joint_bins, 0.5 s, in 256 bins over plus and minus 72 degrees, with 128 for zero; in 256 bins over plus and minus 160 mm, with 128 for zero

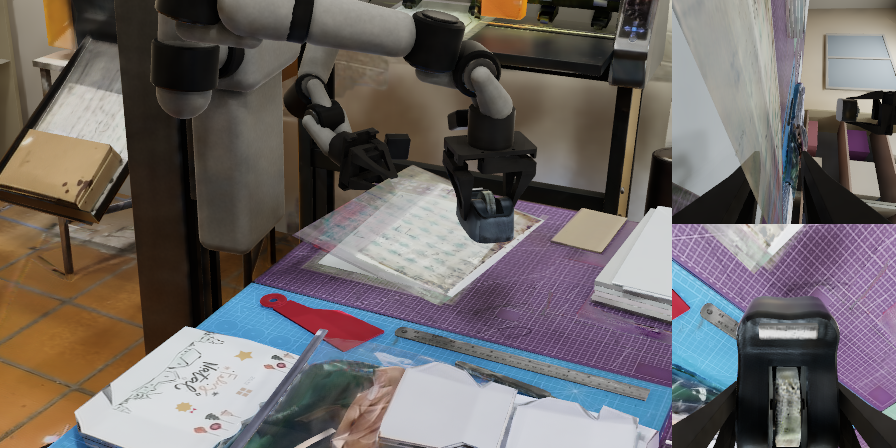R joints -90 60 -80 -94 4 -9 -77, 484 -228 168, 0 0 -100, 84 55 0, 55. L joints -23 89 -111 -144 109 -43 -40, 260 71 52, 83 -54 -15, 13 -8 99, 25. Torso joints 538. Base. Camera 747 -1469 738, -32 85 -43, 94 35 0

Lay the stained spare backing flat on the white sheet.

128 125 128 127 128 137 129 40 124 130 126 127 129 129 136 76 128 128 128 128
